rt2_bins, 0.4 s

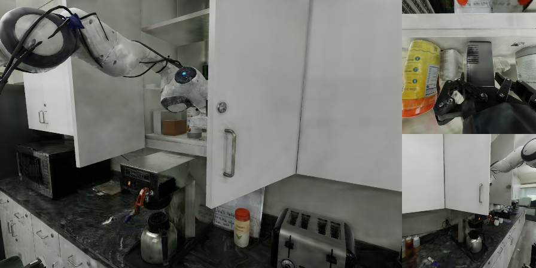R 858 -94 615, 86 12 -50, -14 99 1, 89. Camera 111 -585 688, 76 64 -14, 64 -76 1

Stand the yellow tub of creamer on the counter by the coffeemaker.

0 94 115 150 127 129 125 0
